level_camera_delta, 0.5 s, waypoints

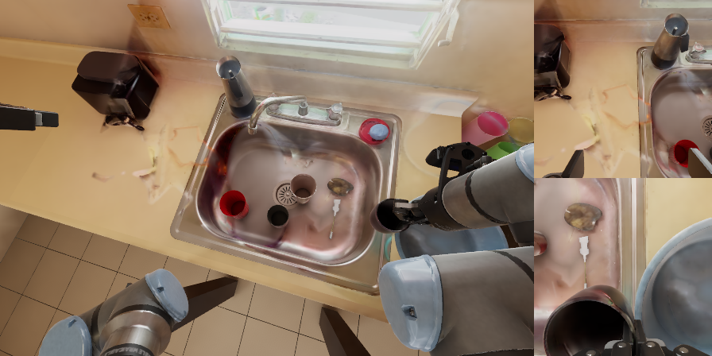R 243 527 81, -6 100 1, 97 6 -26, 6. L -393 254 209, 11 87 48, 97 1 -25, 88. Camera 823, -12 94 33, 99 12 0

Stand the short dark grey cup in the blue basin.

R602465488500500500494
